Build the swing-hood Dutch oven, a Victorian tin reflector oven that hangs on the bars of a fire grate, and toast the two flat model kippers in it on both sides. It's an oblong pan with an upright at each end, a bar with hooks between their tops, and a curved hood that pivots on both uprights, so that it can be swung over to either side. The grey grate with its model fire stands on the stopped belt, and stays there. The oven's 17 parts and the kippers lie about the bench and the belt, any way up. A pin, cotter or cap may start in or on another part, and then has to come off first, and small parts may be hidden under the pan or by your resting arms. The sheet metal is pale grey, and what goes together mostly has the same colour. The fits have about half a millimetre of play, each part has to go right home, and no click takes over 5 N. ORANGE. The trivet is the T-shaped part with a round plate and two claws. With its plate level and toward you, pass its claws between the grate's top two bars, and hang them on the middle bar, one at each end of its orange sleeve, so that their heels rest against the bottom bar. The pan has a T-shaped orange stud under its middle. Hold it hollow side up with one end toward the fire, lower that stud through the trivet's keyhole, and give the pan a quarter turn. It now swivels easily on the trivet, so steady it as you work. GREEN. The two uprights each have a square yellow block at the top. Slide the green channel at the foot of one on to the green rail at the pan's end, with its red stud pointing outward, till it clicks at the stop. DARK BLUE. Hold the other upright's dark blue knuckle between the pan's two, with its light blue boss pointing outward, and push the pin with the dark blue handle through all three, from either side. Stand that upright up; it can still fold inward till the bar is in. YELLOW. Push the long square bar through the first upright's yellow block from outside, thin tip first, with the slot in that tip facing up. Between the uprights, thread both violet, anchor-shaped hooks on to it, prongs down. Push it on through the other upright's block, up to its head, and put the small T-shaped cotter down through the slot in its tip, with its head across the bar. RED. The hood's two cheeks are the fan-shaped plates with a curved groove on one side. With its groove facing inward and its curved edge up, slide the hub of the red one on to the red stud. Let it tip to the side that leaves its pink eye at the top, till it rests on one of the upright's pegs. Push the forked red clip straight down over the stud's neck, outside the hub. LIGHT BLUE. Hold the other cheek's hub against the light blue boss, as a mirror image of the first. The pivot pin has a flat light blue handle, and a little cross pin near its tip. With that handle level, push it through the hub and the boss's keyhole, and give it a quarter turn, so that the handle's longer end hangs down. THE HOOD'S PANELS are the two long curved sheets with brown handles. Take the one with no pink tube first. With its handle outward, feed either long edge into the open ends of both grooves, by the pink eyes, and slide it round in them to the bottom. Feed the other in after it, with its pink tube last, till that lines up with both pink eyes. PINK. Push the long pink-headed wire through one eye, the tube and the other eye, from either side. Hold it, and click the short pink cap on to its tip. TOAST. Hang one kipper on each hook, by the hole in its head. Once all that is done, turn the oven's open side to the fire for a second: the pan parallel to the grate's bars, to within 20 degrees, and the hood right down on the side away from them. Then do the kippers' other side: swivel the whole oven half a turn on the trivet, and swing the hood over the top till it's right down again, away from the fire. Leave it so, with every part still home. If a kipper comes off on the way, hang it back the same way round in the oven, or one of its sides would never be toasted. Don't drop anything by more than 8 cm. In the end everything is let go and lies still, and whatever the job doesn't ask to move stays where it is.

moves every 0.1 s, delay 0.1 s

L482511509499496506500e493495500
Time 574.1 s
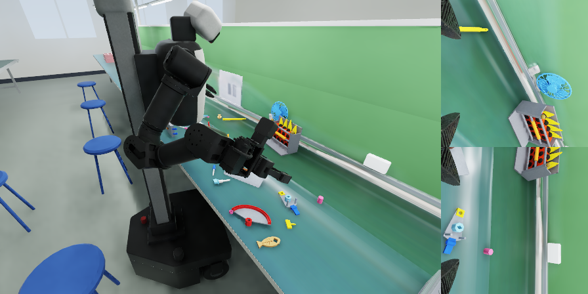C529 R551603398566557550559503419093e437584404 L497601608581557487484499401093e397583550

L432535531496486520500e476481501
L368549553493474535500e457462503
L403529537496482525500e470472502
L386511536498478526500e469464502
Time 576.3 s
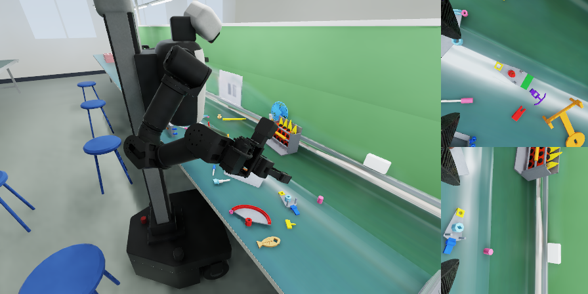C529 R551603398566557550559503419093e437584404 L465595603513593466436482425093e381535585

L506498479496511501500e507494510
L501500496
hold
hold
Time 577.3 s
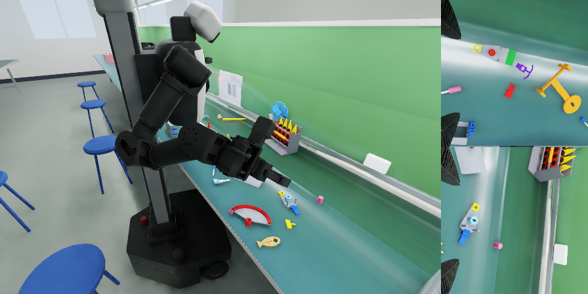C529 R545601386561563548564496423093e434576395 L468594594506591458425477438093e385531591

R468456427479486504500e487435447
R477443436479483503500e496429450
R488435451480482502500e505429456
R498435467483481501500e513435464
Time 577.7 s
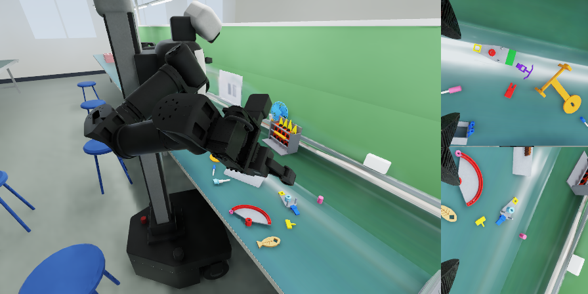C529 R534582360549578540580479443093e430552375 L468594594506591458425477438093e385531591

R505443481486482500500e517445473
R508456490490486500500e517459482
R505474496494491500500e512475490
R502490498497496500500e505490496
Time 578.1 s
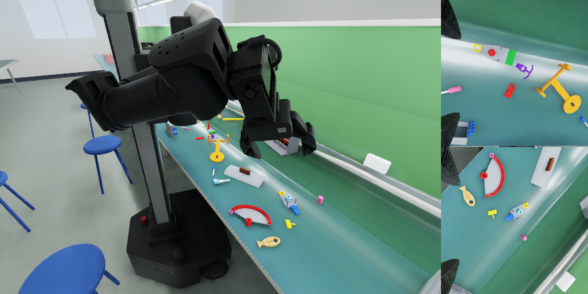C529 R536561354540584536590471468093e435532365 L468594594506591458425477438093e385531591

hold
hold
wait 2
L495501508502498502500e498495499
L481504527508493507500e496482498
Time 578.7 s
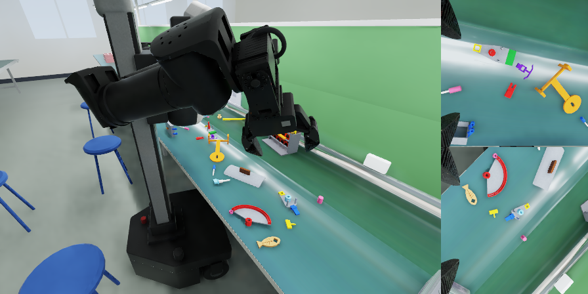C529 R536559354539585536591470471093e436530364 L468594594506591459425477438093e385530591

L465505550515488512500e494466496
L452500565520487516500e496455495
L448492568522488517500e500452496
L455487559519490515500e504457497
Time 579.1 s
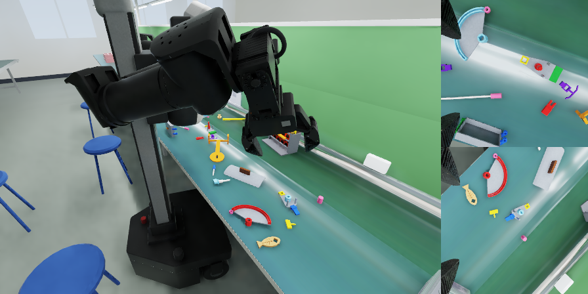C529 R536559354539585536591471471093e436530364 L453595615494598481439481423093e384518590

L471488539513494510500e504471498
L488494516506498504500e502487499
L497498503
hold
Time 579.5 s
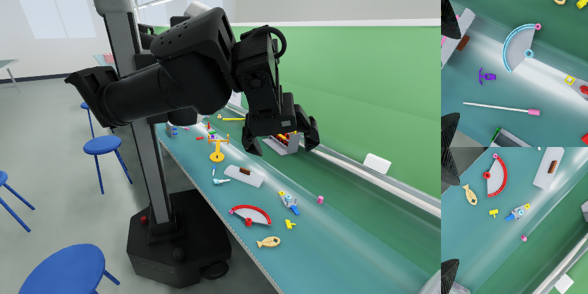C529 R536559354539585536591471471093e436530364 L444592628483598495447487416093e385508590

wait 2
R502498501e502497499
R507494505499500503500e508487495
R515490511498500507500e517475491
R522488520497498510500e527465488
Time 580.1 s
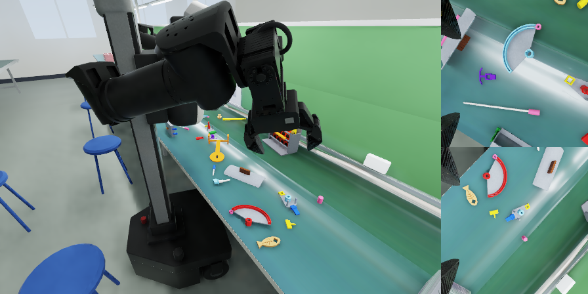C529 R538558354536586535592473470093e439526363 L443592628483599495447487416093e385508590

R527492530497497513500e536461488
R529500539498497515500e545462489
R527509548499496517500e550468492
R522518553500496518500e553475495
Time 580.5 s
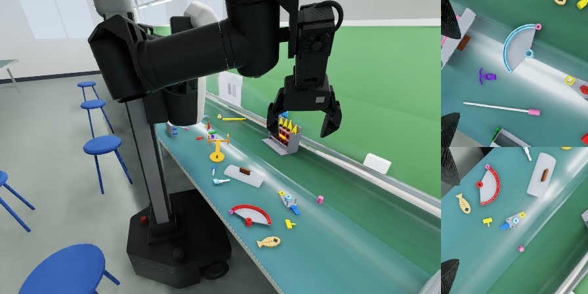C529 R549556367518592534596491473093e454512358 L443592629484599495447487416093e385508590

R515526555501497517500e552484498
R507530551502497516500e547493500
R501528545503498515500e540499502
R498523535502499512500e531502502
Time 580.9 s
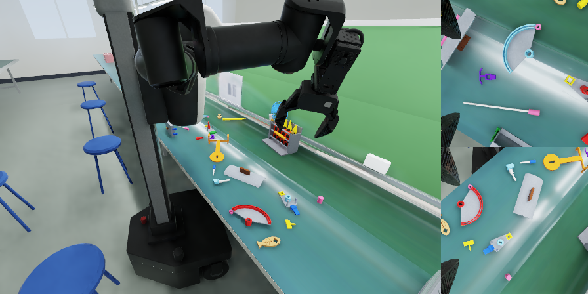C529 R554565388495593537596515476093e473506357 L443592629484599495447487416093e385508590

R497515521501499507500e518503501
R498506509501499503500e507501501
R500501502
hold
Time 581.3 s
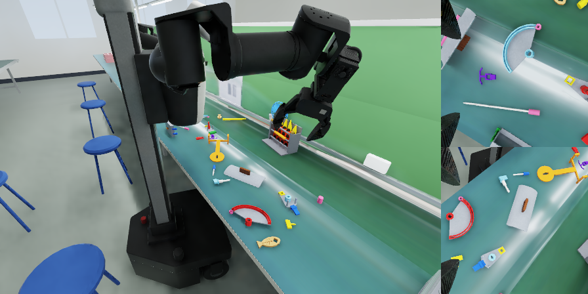C529 R554570395486591538594524477093e481507358 L443592629484599495447487416093e385508590

hold
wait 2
R500503501e500500500
R503510504500499499500e503502500
R506520509499498499500e507506500
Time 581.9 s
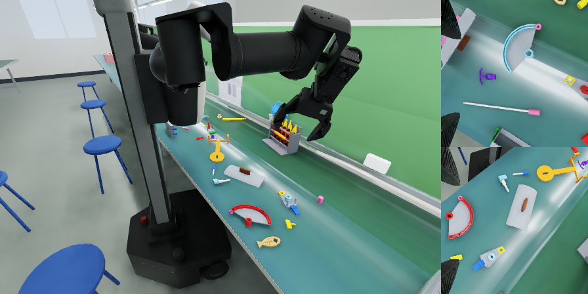C529 R554571396487591538595523477093e481507358 L443592629484599495447487416093e385508590

R507531515500497499500e511509500
R508540520500495498500e513512500
R507548526501494497500e516515501
R506554533501494496500e518518502
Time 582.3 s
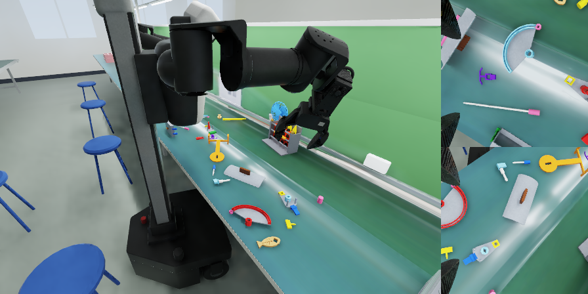C529 R559584402489592537597519482093e486511358 L443592629484599495447487416093e385508590

R502559539502494497500e520520503
R499561547503493496500e522522505
R493563553504493496500e522524506
R485562559506492496500e522526508
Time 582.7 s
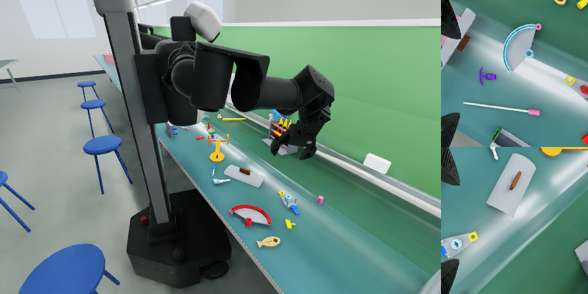C529 R562608419493592540599512490093e494520360 L443592629484599495447487416093e385508590

R479559564507493495500e521527509
R472555568508494496500e520529511
R462550572510494497500e519531513
R455544572510495497500e517530514
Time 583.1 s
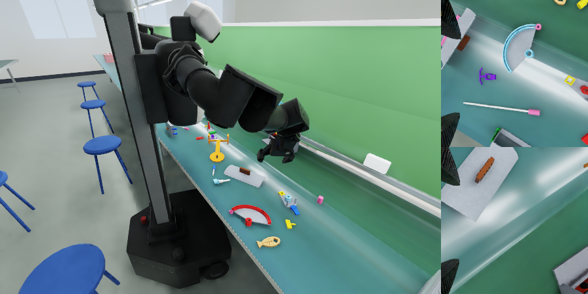C529 R555631446498587549600503500093e503531364 L443592629484599495447487416093e385508590

R449537570510497498500e515530515
R445529569512498498500e514530516
R442521564512499499500e511529517
R439515558510499501500e510528517
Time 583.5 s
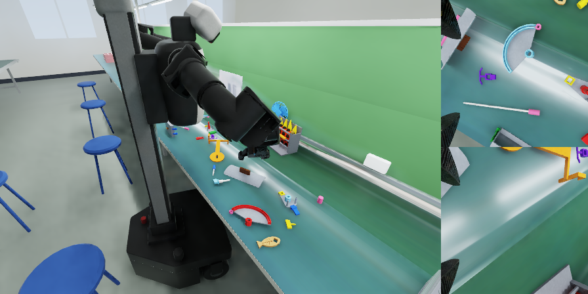C529 R538645475502578563600496502093e509544370 L443592629484599495447487416093e385508590

R441507554510500501500e508527518
R443501548510501501500e506524517
R445498539509502502500e504522516
R449496532508502503500e503520515
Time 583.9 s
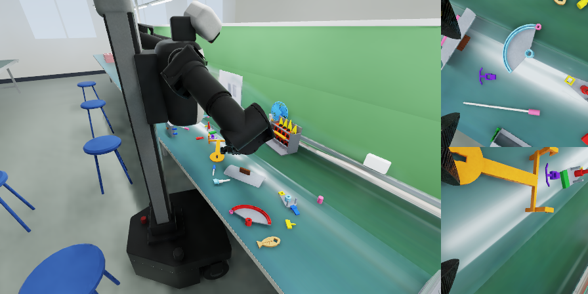C529 R516647497504568573600495499093e512554377 L443592629484599495447487416093e385508590

R455494526507502503500e502517513
R463493521505502502500e501514512
R470493515504502502500e500512509
R477494511503501502500e500508507
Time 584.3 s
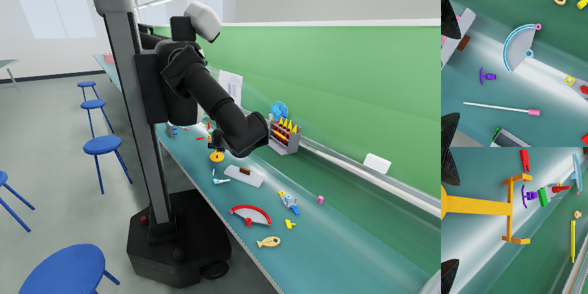C529 R501645507505561579600498495093e513560382 L444592629484599495447487416093e385508590

R486497505e500505504
R493498502e500502502
R498500500
hold
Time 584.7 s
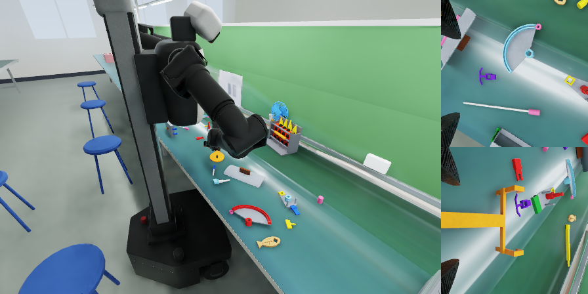C529 R496644509505559580600500494093e513562383 L443592629484599495447487416093e385508590

hold
hold
R499500501500500500460
R499501501500500500460
R500507503500500500460
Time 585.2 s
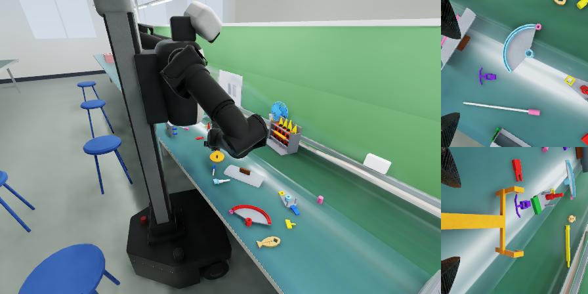C529 R496643509505559580600500494079e513563384 L444592629484599495447487416093e385508590

R500512504500500500468
R500511503500500500483
R499511503500500500491
R499513504
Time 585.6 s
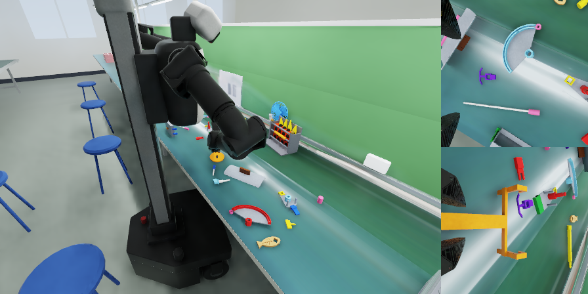C529 R496647511505559581600500494040e513565386 L444592629484599495447487416093e385508590

R499512504
R500510506
R500509509
R501505507
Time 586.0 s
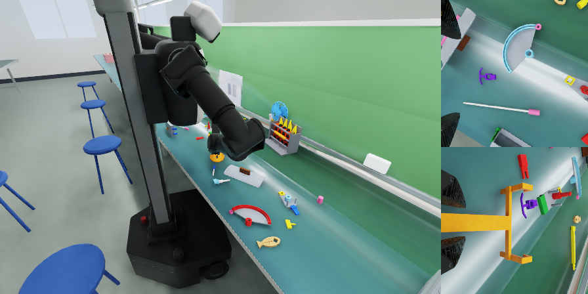C529 R496651513505559580600500494039e513568389 L444592629484599495447487416093e385508590

R501503504
R501503503
R501503502500500500473
R501502500500501500473
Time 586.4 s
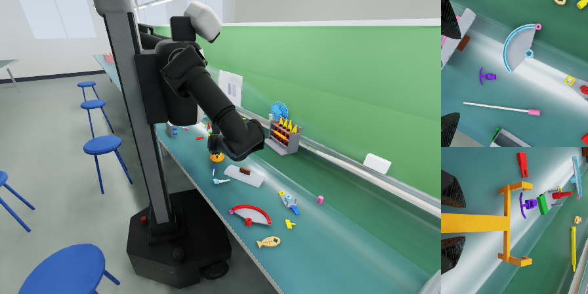C529 R496653515505559581600500495036e513569391 L444592629484599495447487416093e385508590

R501501500500501500480
R500500500500500500488
R500500500500500500488
R500500500500500500488
R500494500
R500488500
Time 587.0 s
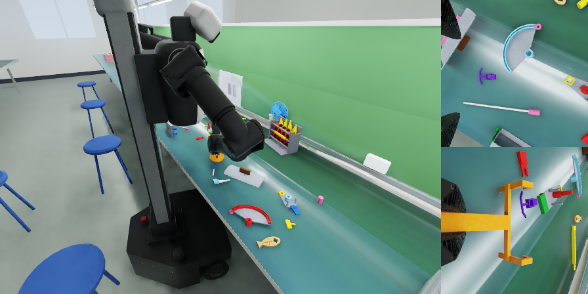C529 R496653515505559580600500494024e513569391 L444592629484599495447487416093e385508590

R501483501
R503485502
R503486502
R502485501
